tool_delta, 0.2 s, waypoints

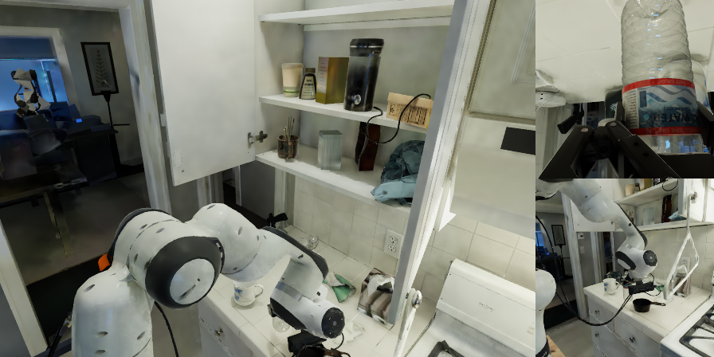R 47 779 782, -30 57 76, -93 0 -37, 63. Camera 895, 0 39 92, 100 0 0

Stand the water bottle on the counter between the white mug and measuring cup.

R499500501500500500526
